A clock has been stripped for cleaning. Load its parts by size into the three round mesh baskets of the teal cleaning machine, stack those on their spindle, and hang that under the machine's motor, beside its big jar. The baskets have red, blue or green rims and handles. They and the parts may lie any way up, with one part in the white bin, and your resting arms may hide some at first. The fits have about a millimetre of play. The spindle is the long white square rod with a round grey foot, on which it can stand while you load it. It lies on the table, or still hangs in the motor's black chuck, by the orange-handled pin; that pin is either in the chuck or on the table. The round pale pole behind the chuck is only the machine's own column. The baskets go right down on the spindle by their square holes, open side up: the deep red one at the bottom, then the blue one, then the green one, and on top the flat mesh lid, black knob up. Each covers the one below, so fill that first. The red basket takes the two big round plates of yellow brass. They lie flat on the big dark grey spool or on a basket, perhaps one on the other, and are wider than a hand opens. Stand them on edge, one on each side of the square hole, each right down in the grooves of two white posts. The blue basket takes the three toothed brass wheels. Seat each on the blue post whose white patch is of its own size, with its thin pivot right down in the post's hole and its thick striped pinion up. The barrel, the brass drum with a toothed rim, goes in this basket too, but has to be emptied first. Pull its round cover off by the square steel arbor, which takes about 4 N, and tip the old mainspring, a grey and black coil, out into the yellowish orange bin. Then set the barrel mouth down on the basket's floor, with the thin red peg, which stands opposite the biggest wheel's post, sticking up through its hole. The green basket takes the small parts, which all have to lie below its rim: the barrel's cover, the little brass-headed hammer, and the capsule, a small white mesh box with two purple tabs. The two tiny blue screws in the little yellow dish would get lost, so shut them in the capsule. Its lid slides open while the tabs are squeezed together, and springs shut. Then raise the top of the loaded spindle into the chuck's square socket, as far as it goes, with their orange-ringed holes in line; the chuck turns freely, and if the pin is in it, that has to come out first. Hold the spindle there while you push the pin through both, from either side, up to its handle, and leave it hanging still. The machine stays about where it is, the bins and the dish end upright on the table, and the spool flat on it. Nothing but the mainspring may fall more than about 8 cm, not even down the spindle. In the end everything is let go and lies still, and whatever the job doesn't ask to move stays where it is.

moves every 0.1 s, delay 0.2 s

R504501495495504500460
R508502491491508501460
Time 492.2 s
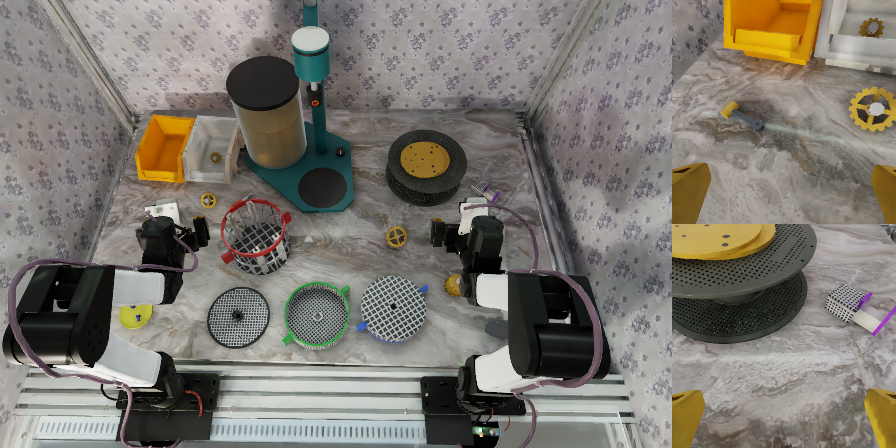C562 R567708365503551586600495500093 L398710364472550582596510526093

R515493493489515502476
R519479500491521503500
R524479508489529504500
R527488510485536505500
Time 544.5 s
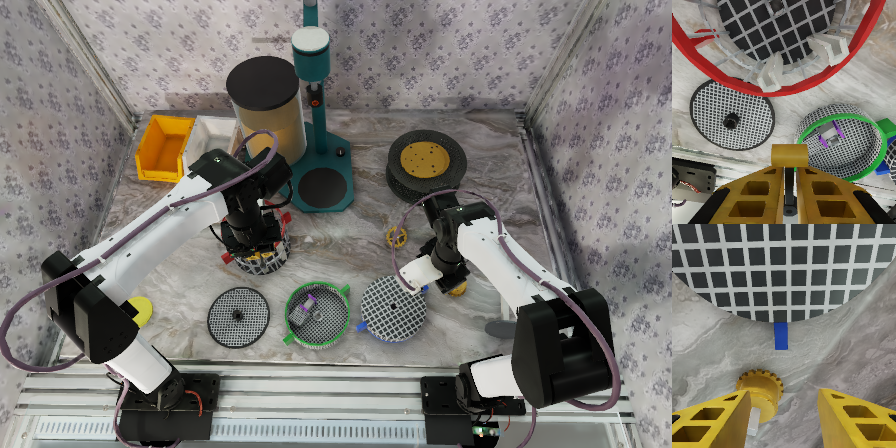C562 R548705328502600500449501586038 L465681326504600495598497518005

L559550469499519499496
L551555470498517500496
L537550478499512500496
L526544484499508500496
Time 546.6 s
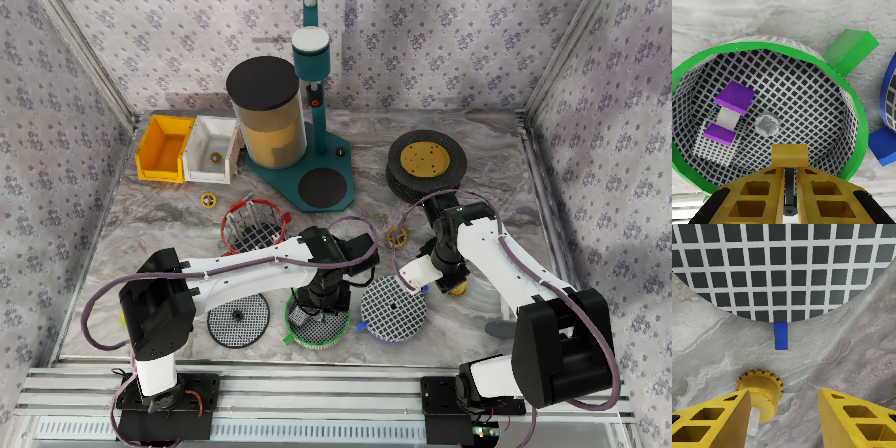C562 R548705328502600500449501586038 L490708309500600492599499486005

L502519502503500499496
L501520503
L500517505503499500496
L500513505
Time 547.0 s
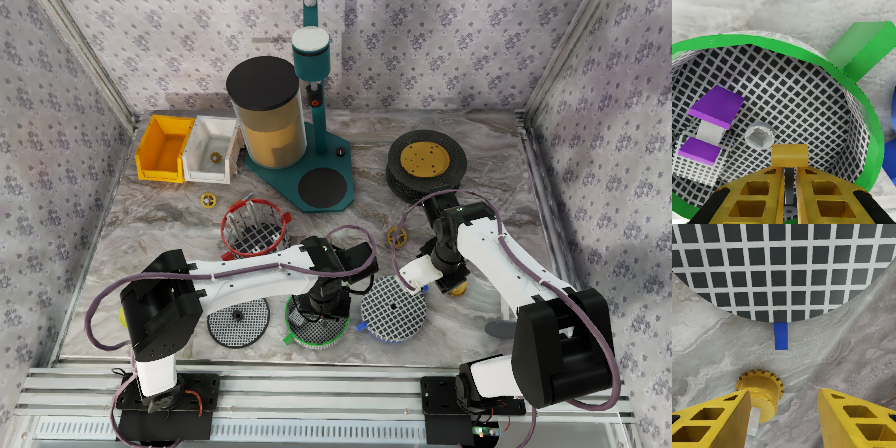C562 R548705328502600500449501586038 L490714308500600492599498486005

L501508505503499501496
L500505505
L500503505
L499501505
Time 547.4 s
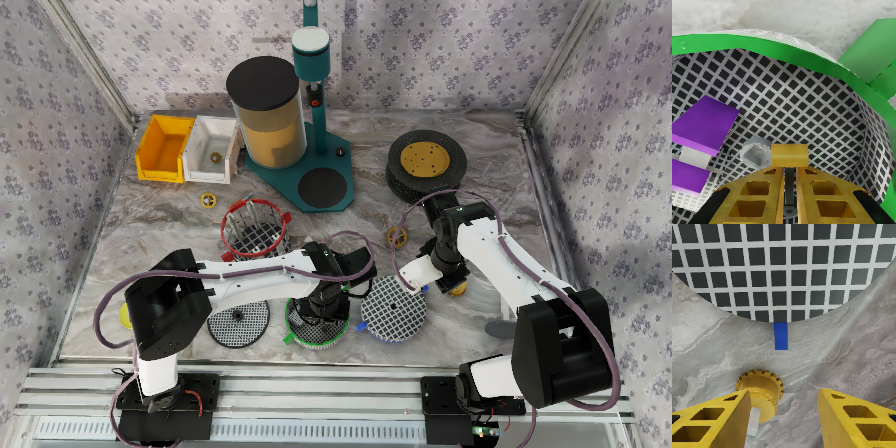C562 R548705328502600500449501586038 L490718308500600492599499486005

L499500505
L499500504
L498500504
L498500505
L498500505
L499500504
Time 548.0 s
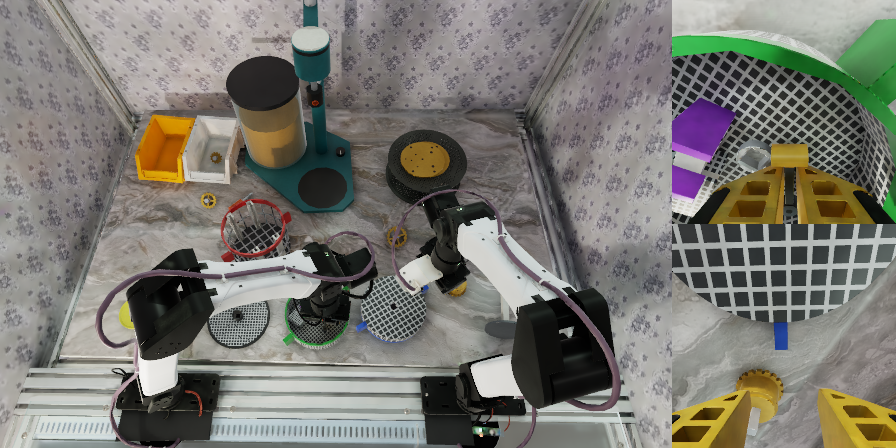C562 R548705328502600500449501586038 L490718308500600493599499486005

L499500503
L500500502
hold
L500500501500500500514
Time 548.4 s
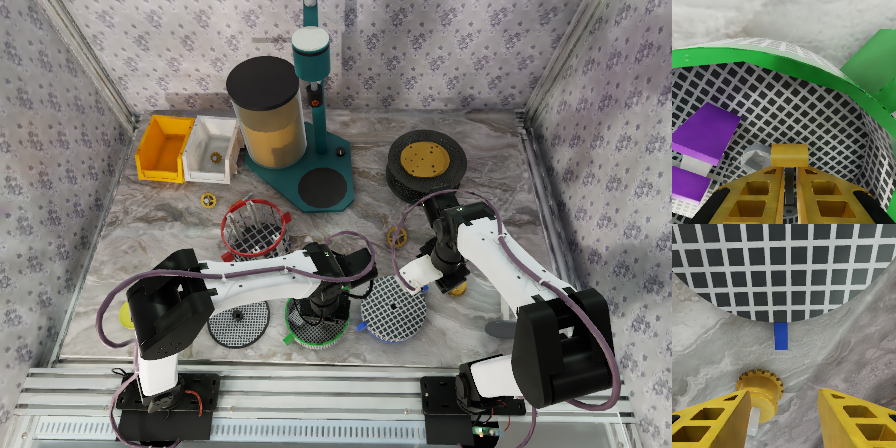C562 R548705328502600500449501586038 L490718309499600495599500487005

L501500500499500499512
L501499500499500499509
hold
hold
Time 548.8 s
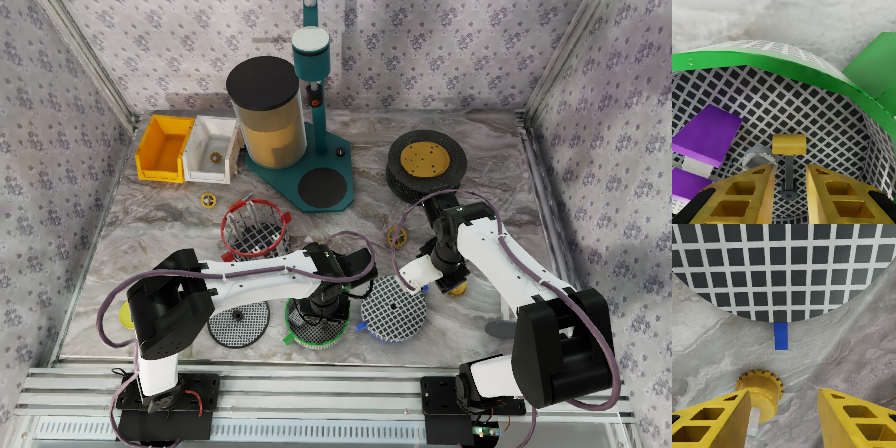C562 R548705328502600500449501586038 L490718309499600495599500487016

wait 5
R497501501501500501506
R495503503502500502506
R495508503
R496512502
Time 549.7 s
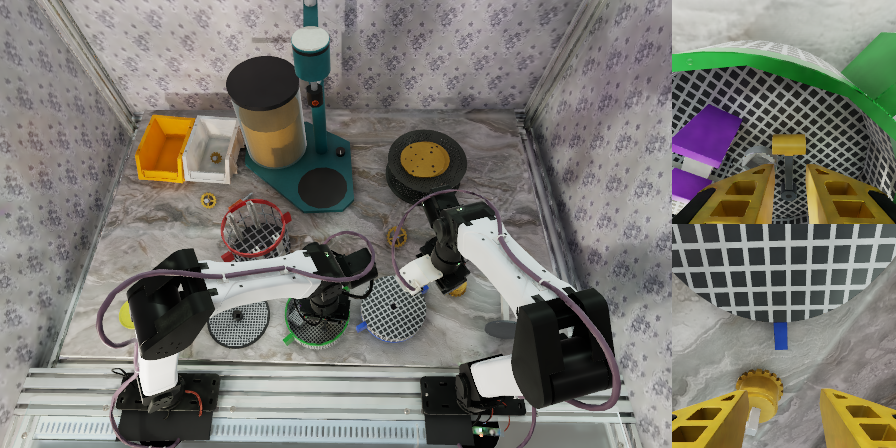C562 R548705329502600500449501586043 L490718309499600495599500487016

R496518499501500501500
R497524496
R498526494
R498526495498500501500
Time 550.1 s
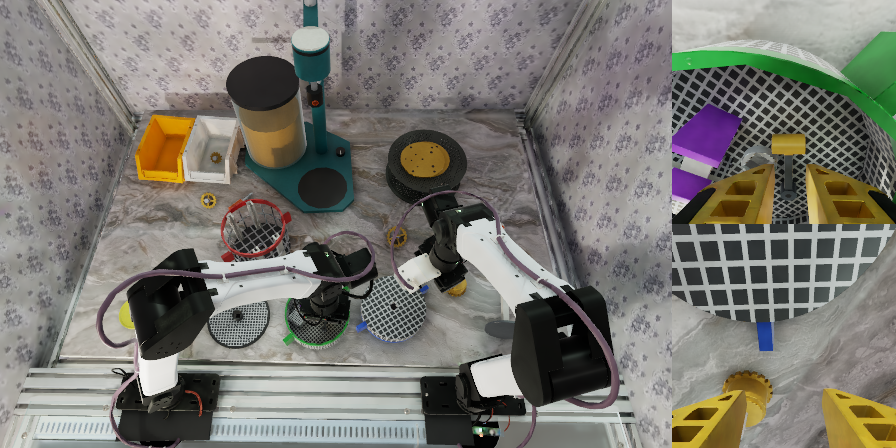C562 R547708330501600503449498586043 L490718309499600495599500487016

R499524494
R499523493498500500500
R499518492
R499514493498500500500
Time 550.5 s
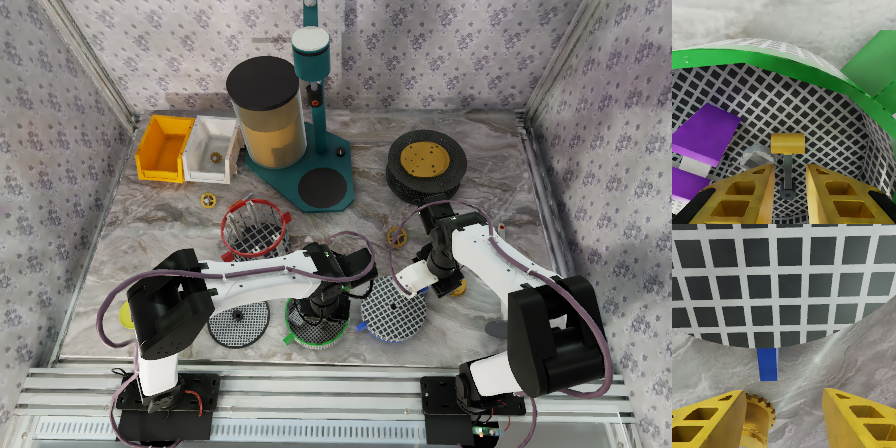C562 R547714329501600502449499586043 L490718309499600494599500487016

R499510494
R499508493
R500507492
R500507492
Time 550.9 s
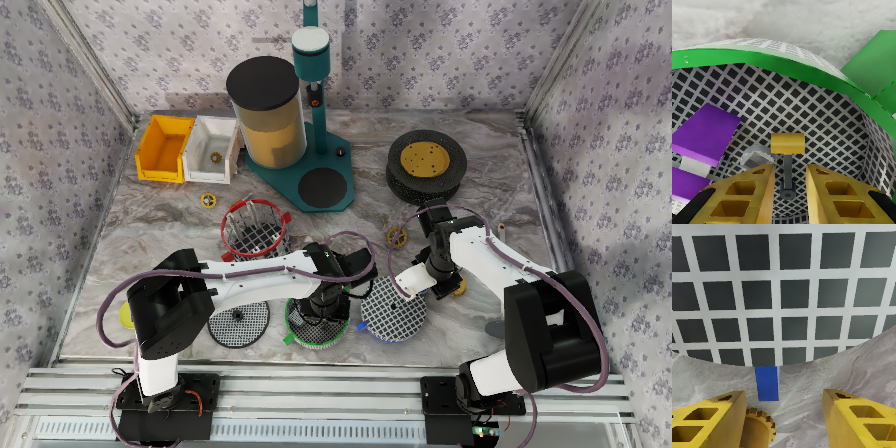C562 R547716329501600502449499586043 L490718309499600494599500487016

R500507492
R500507491
R500505492
R499503496
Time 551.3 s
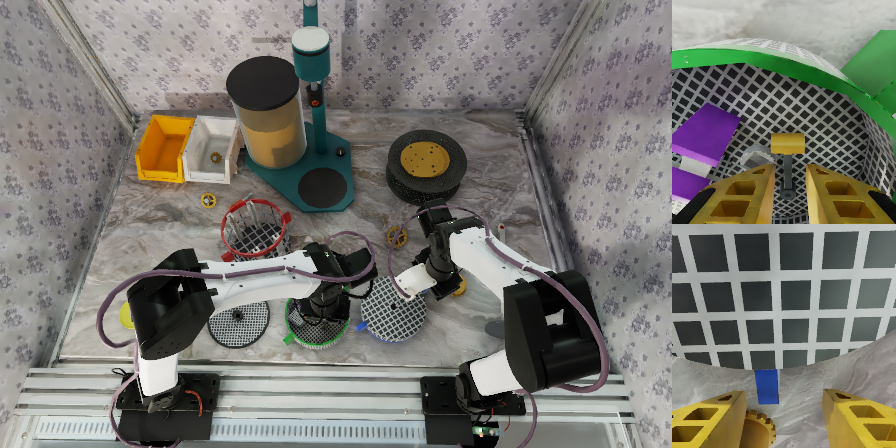C562 R547717328502600501449500586043 L490718309499600494599500487016

hold
hold
hold
hold
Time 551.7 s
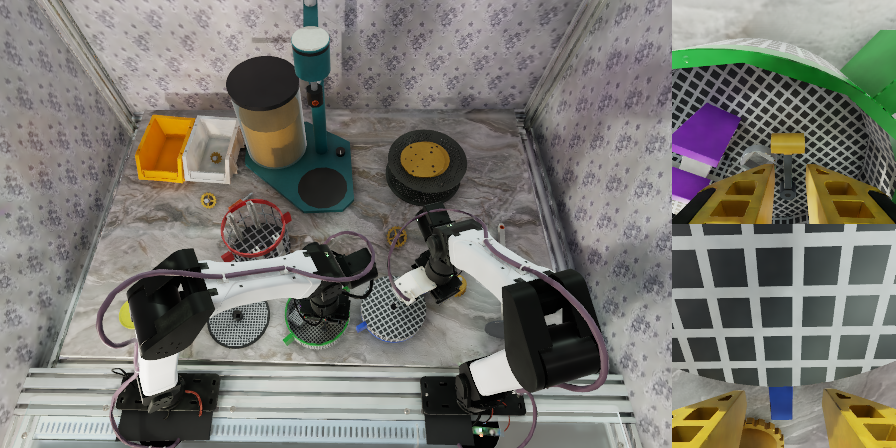C562 R547718328502600500449501586043 L490718309499600494599500486016

R500500499499500500460
R500500499499500500460
R500500500500500500478
R501499500500500500492
R501499500500500500492
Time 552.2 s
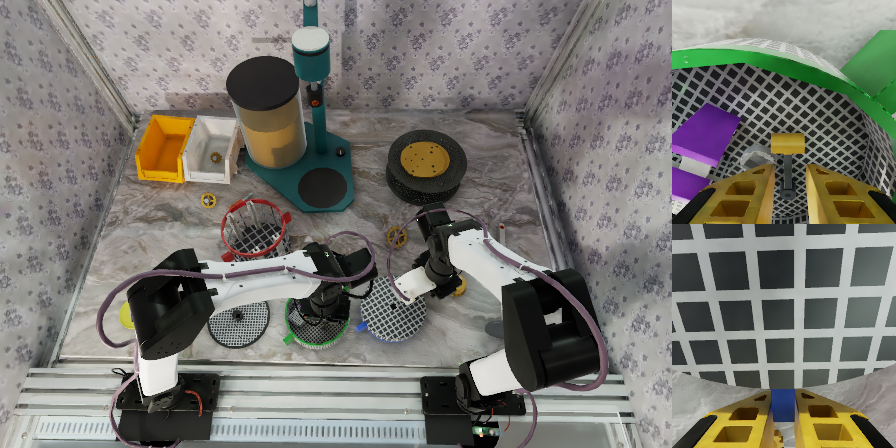C562 R547718327501600500449501586009 L490718309499600494599500486016

R501499500500499500492
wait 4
R500499500 L496487500500501501511
L493475499500501502511
R501499498499500500492 L494464498501503501506
R502499495498500500492 L494458497502504500500
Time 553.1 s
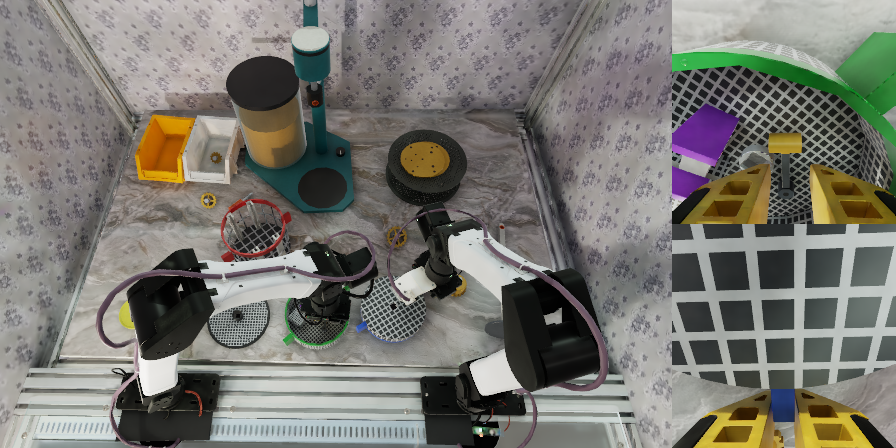C562 R547718327501600500449501586009 L491717309500600495599499486026

R502489494 L497445493505507494500
R503478492497500499492 L501435490508510489500
R500468489496500501492 L505427482513514483500
R496458489496500504492 L509424475516517479500
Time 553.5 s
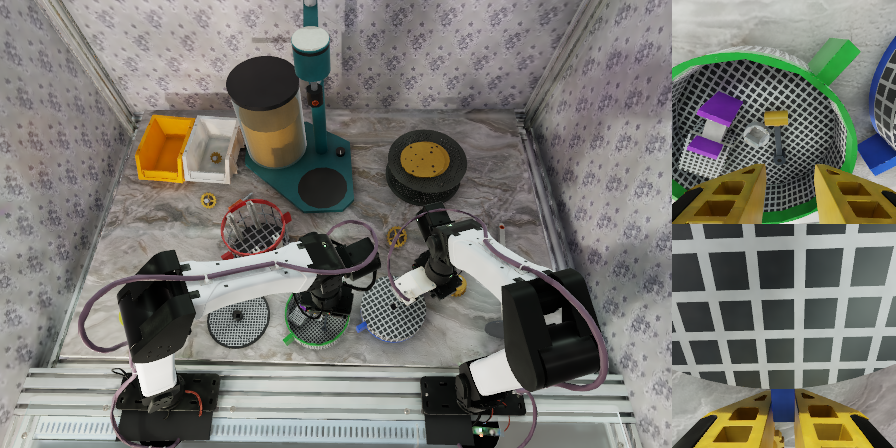C562 R547718326502600498449503586009 L492704309506600498598494481026

R482455490492502511492 L512415472520519475500
R471457488486503516492 L514410474522519472500
R453460489479504525492 L514409475522519472500
R439464488473504531492 L517407478523518470500
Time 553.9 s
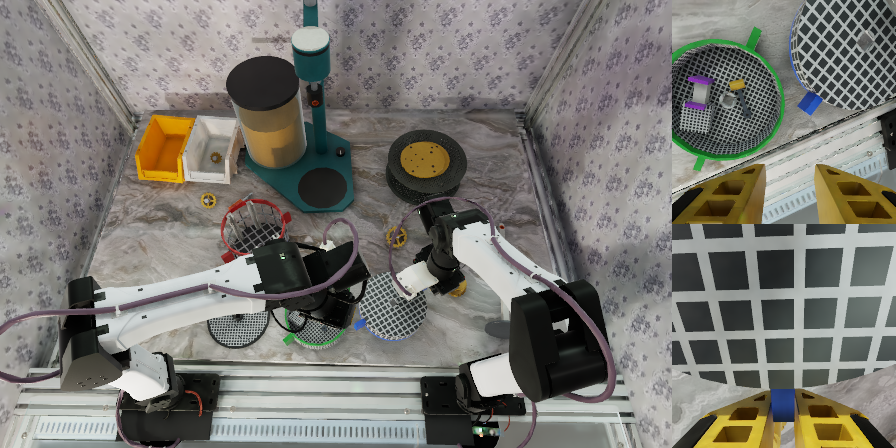C562 R544707327494600495450502587009 L496678298532595508588474460026

R427467488468505537492 L519406478523518469500
R420466489465506541492 L518405477523518468500
R419466492466506542492 L518402476523517466500
R420466495467505543492 L518399475523517465500
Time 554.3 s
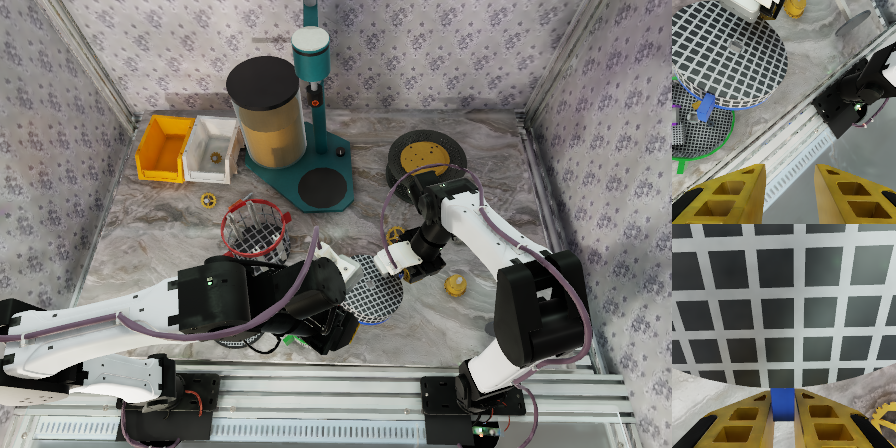C562 R525701328465589472451507587009 L500653288558580513567462436026

R429471495470505538492 L517397475523517464500
R437474497472505533492 L516394475522518463500
R454479494477505524492 L519399470521520464500
R468483494481504518492 L522402464519523464500
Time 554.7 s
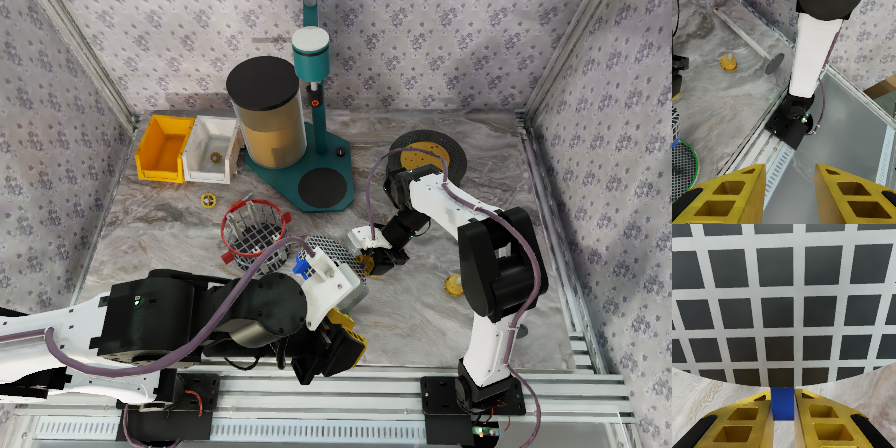C562 R503699329437561452450515585009 L505628277581558509539460417026

R482483495487503512492 L520402461519524464500
R490483498491503508492 L519404460519524465500
R494483499494502506492 L518405461519523465500
R495484499496502505492 L515404462518522465500
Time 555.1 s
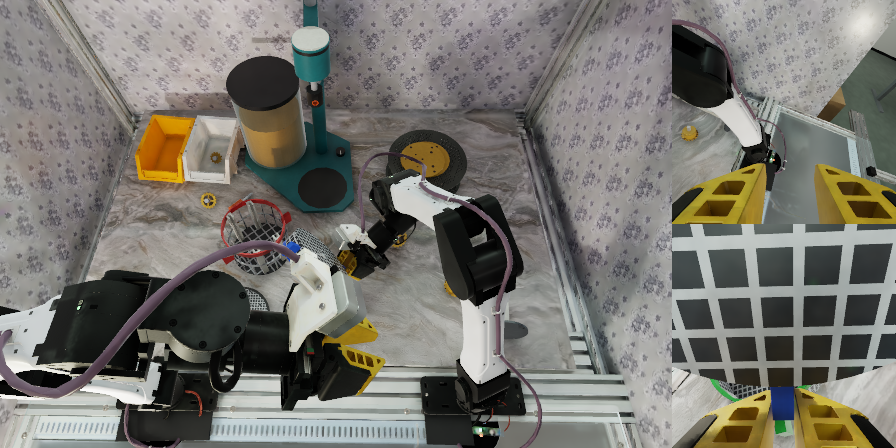C562 R496700327430547446449521584009 L509602267595532497508469405026

R496485499496501504492 L510410471516517465500
R496486499497501504492 L506416479514513466500
R497488499497501503492 L495443493510506473500
R499492498497501502492 L485462505506501478500
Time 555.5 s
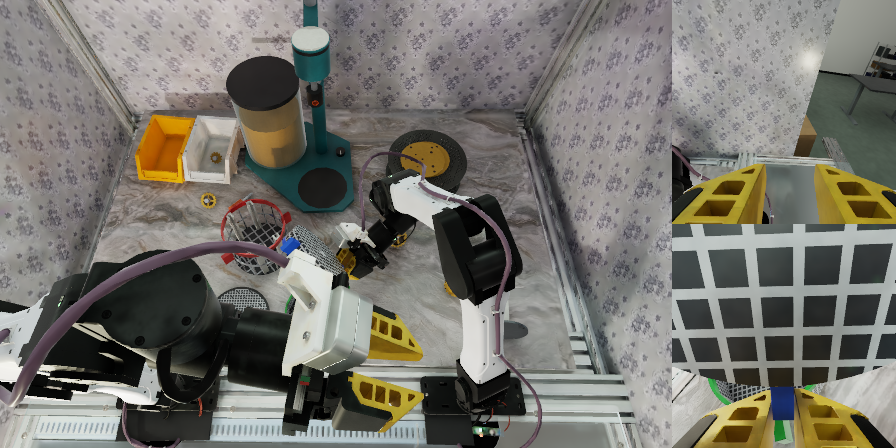C562 R495698327428545446450521584009 L514580259598507483484485402026

R500495498 L478490520501494485500
R500497499 L470503531497488488500
L461509537496486487500
L458510538496485486500
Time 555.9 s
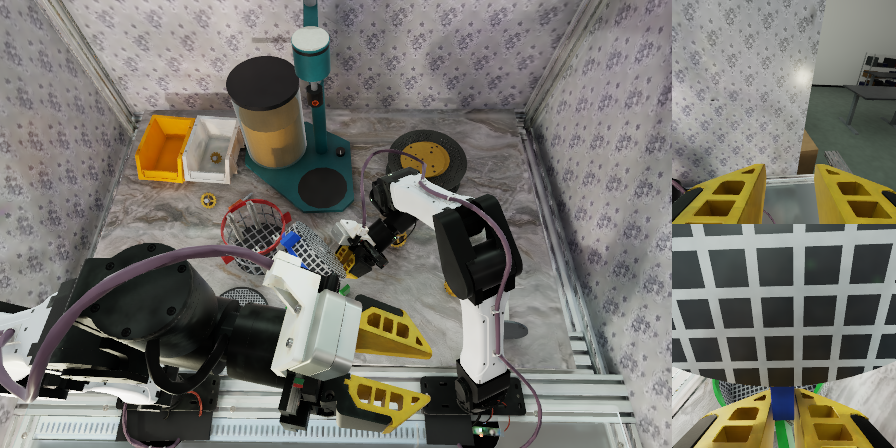C562 R495696327427542446450522584009 L512583262599503484484490402026

L457518542496484486500
L458523542496483487500
L459530540496485488500
L459532536497488489500
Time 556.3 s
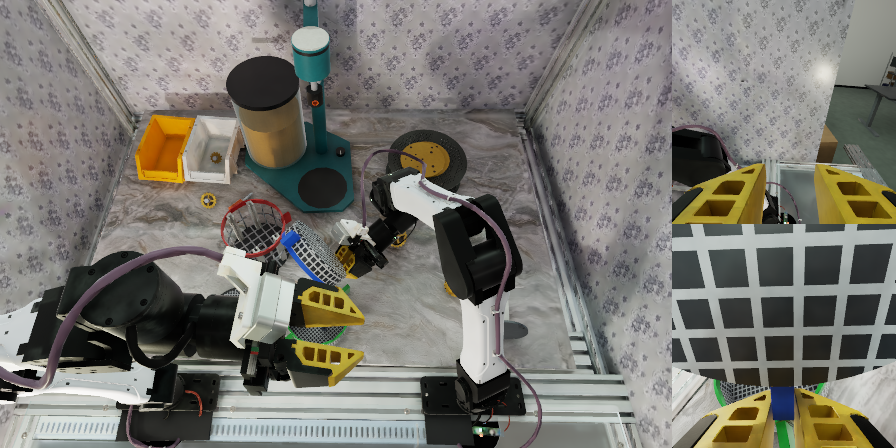C562 R495696327427541446450523584009 L500598273600502497497489401026

L459533536497488489500
L459534534498489489500
L461535532499490489500
L462536531500490489500
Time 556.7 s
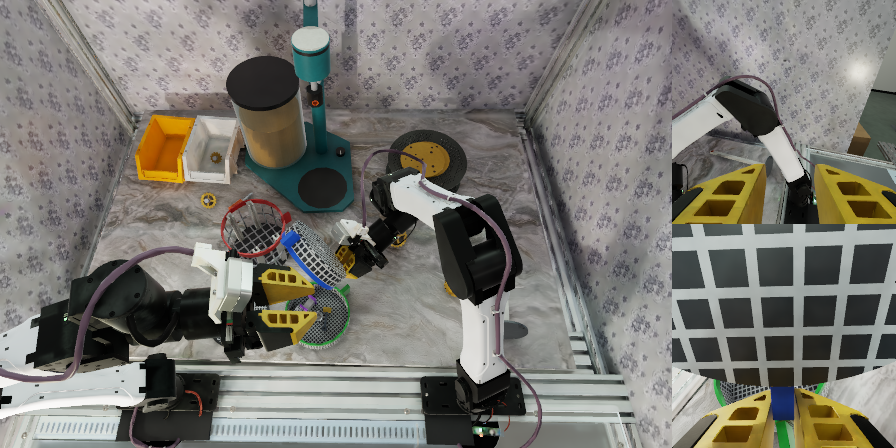C562 R495696327427541446450523584009 L487617287599504515515486402026

L464535531501490489500
L464533532503490489500
L466530535504488490500
L466527536506487490500
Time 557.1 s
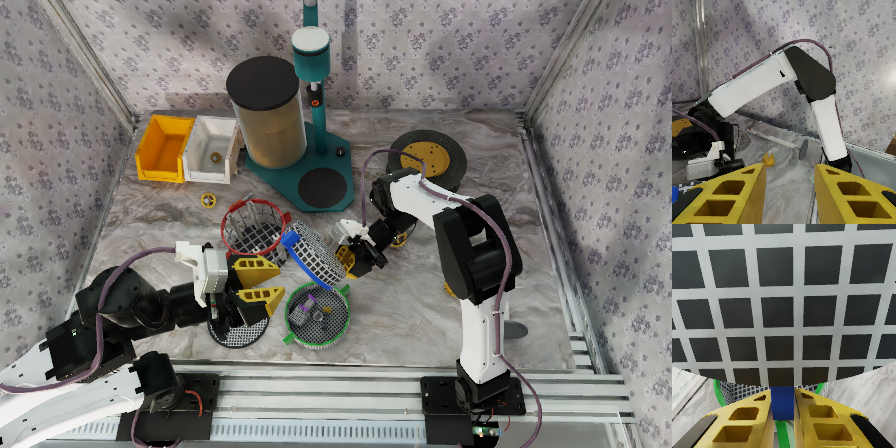C562 R495696327427541446450523584009 L474636302594503533533483407026

L479528534504490493500
L489528532502492495500
L502515521501497496500
L508507514501498496500
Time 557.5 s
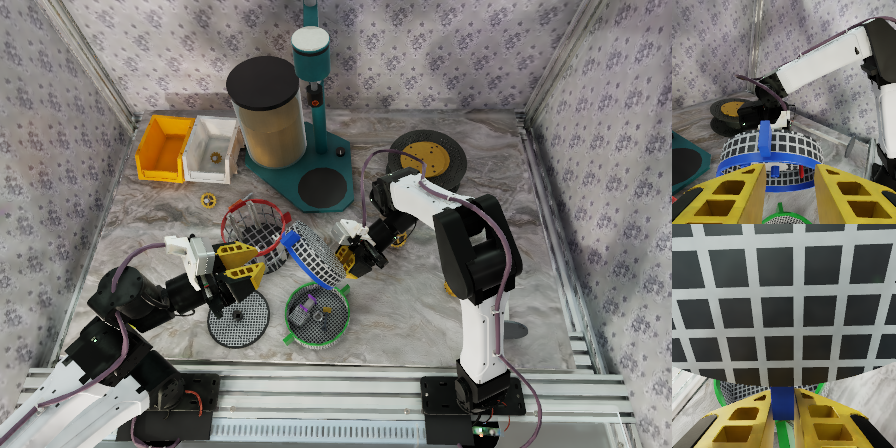C562 R495696327427541446450523584009 L465651316587504550549481415026

L506496507503499495500
L502490503505499494500
L500489501505498494500
L499491501505498495500
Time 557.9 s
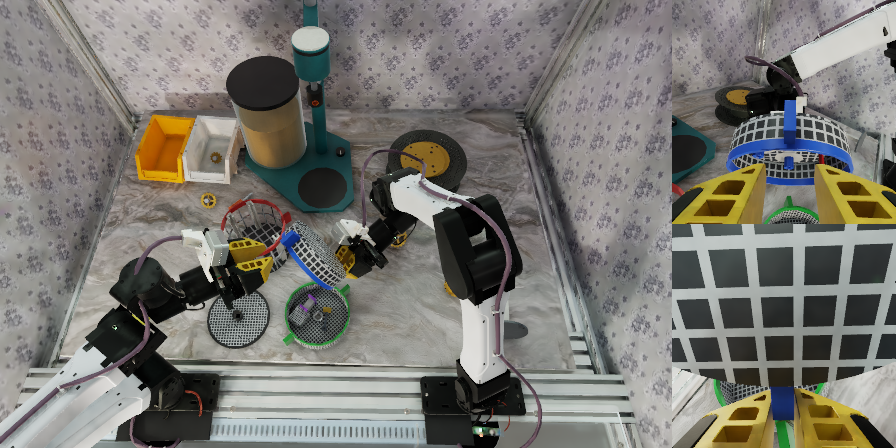C562 R495696327427541446450523584009 L467656319587507549550479416026

L499492501504498495500
L498492502504498495500
L498492501504498495500
L499491501504499496500
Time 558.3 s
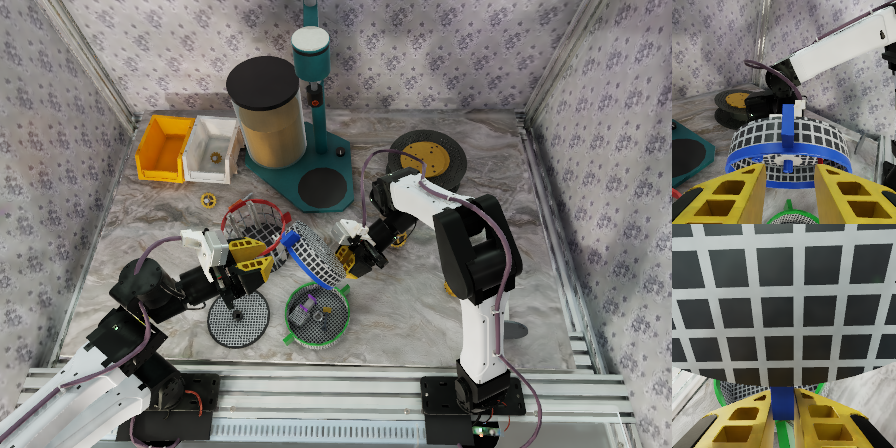C562 R495696327427541446450523584009 L467655319587506549550479416026

L499491500503499497500
L500493500502500498500
L500497499
L500499500
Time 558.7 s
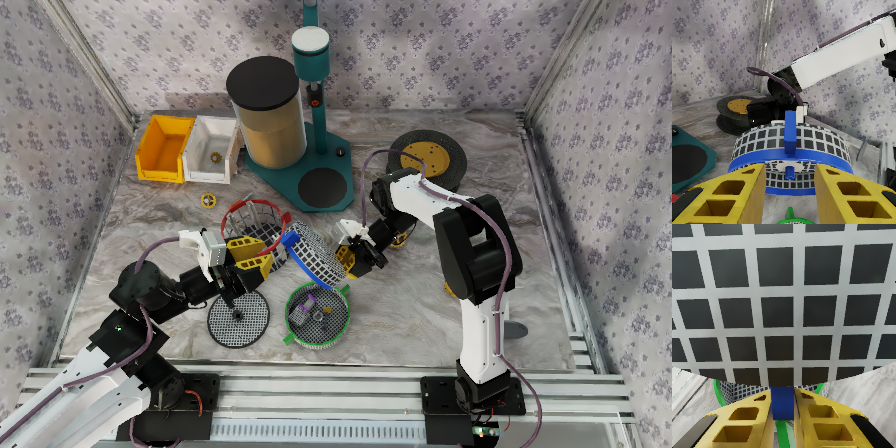C562 R495696327427541446450523584009 L467654320586502551550479416026

hold
hold
hold
L502496502502500498500
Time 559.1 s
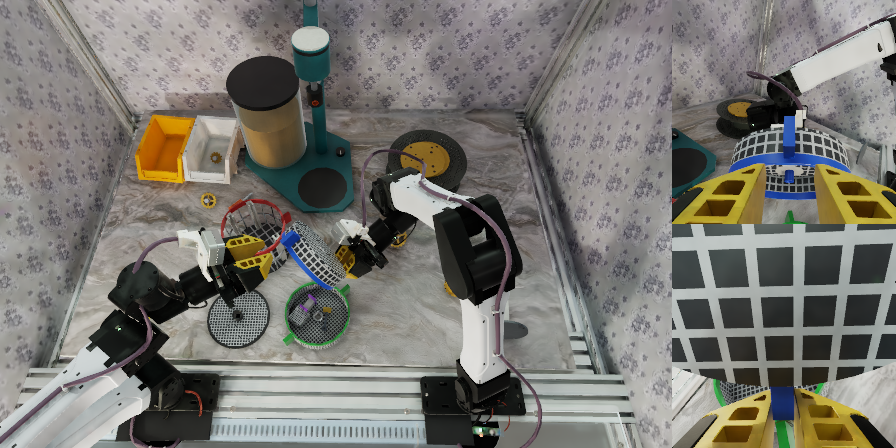C562 R495696327427542446450522584009 L467653320586501551550480416026

L505491505505500497500
L510486508506500496500
L516487512504500497500
L519492513
L519492513502499498500
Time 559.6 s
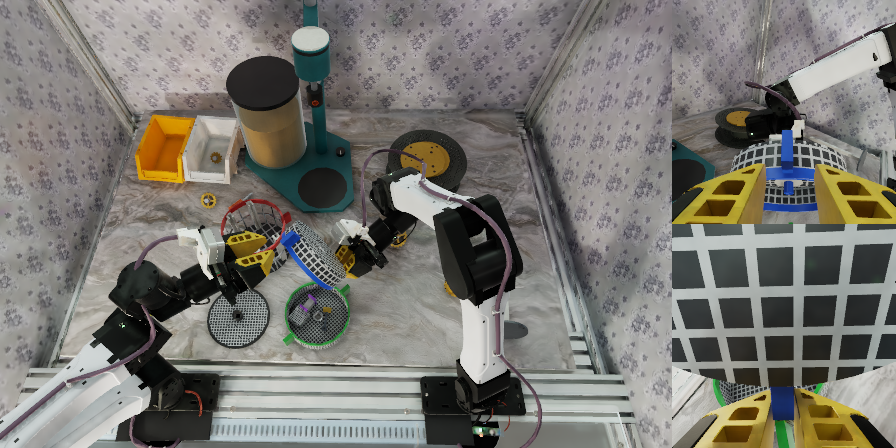C562 R495696327427542446450522584009 L470652321587498550548481415026

L516491512502499499500
L514492511502499499500
L510492509
L508492506502500499500
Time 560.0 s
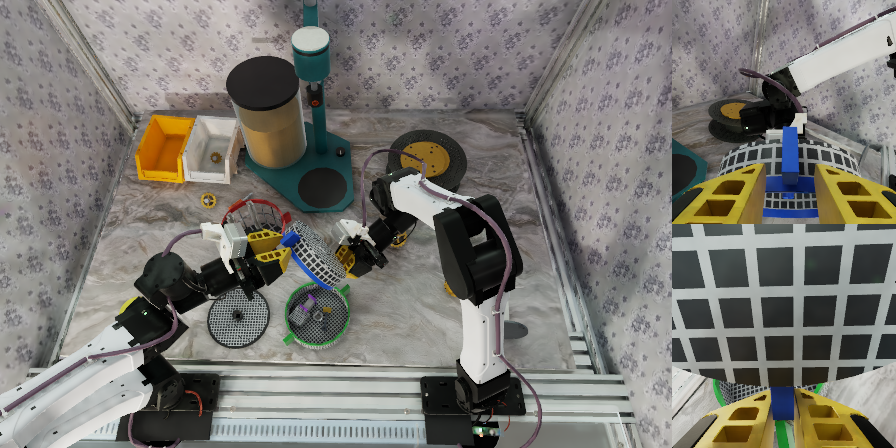C562 R495696327427542446450522584009 L476656324587502549548479415026

L505493505
L504494504
L503494503
L503494503
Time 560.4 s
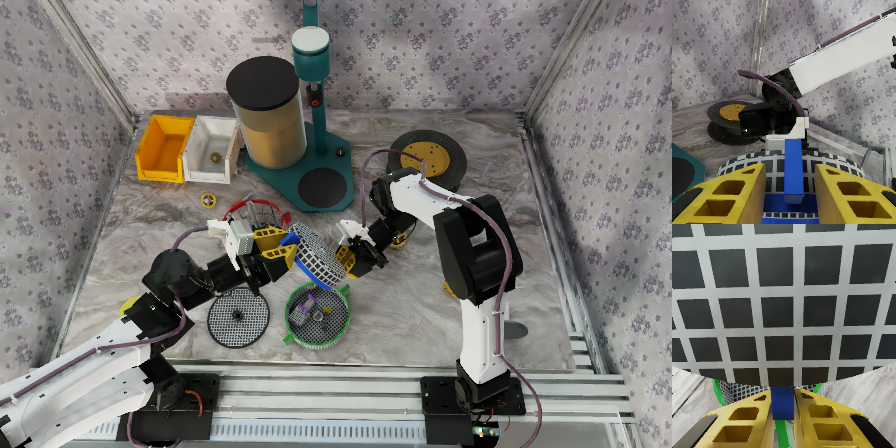C562 R495696327428543446450522584009 L477656325587501549548479415026

L503494503
L503494503
L502495502
L501496501
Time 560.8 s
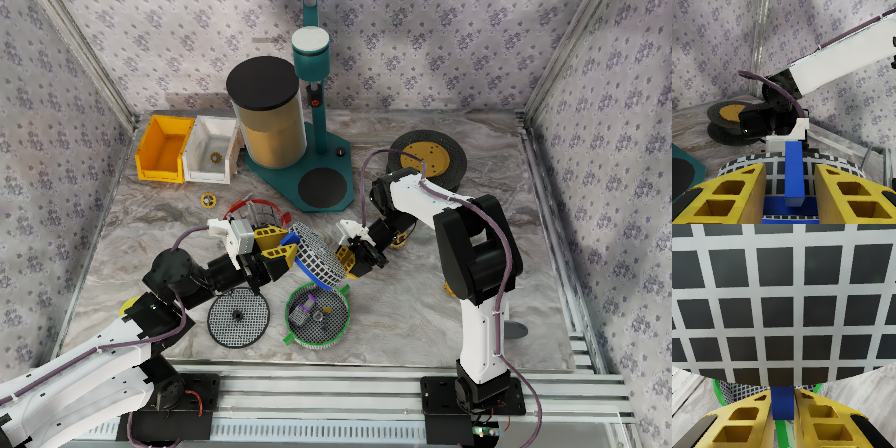C562 R495696327428543446450522584009 L477656326587501549548480415026

hold
hold
L500502500
L500503500
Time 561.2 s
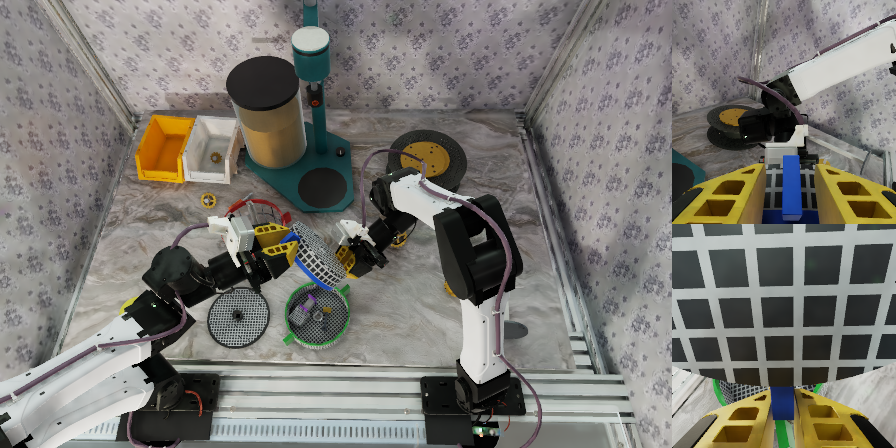C562 R495696327428543446450522584009 L478654326587500549548480414026

L500503500
L500502500
hold
hold
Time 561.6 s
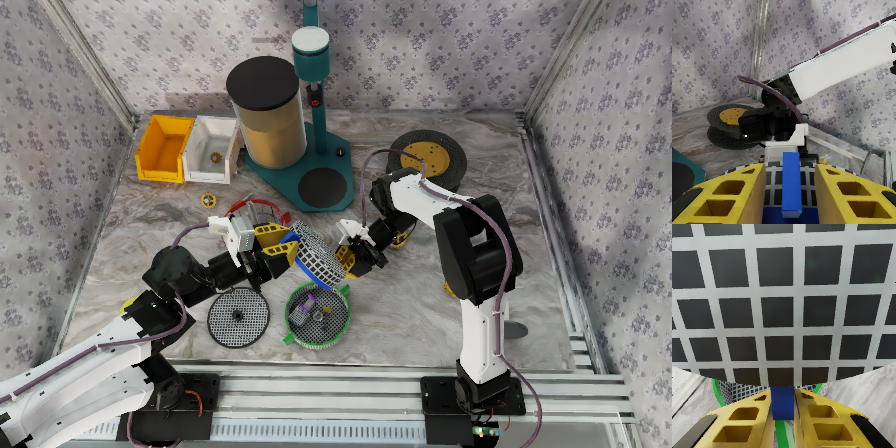C562 R495696327427542446450522584009 L478654326587500549548480415026

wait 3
L499498500
L497496500501500500500
L497495500
L497495500
